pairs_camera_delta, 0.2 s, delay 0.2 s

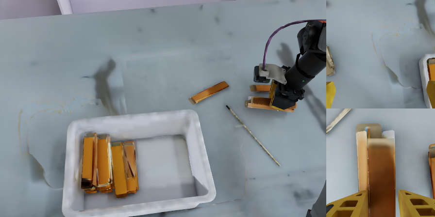R 308 -24 848, -33 55 77, 19 -76 63, 27. L -362 -70 543, -1 15 99, 100 0 1, 93. Camera 703, 1 -60 -80

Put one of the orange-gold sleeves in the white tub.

R: position x=-91 y=-6 z=-118 rotation rx=-4.8 ry=+25.6 rz=+16.3 grip=-27 | L: position x=+0 y=+0 z=+0
